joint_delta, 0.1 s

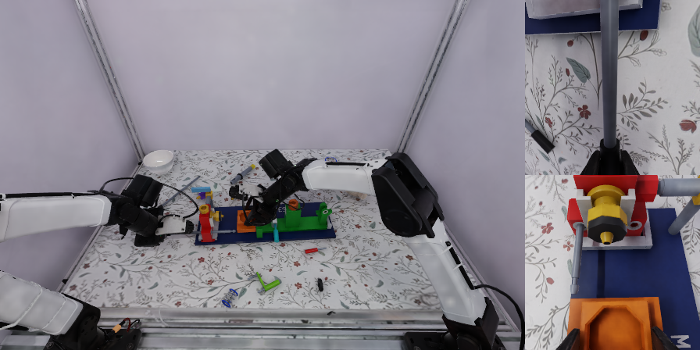R joints 46 134 106 -29 -31 -39, 334 68 71, -3 69 -73, 100 6 2, 50. L joints -18 80 38 -25 -5 71, 282 320 51, 40 -5 -91, -91 -4 -40, 13. Camera -173 6 660, 77 2 -64, 1 -100 -2

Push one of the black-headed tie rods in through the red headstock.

R498506509492497500457 L505510506523496495487
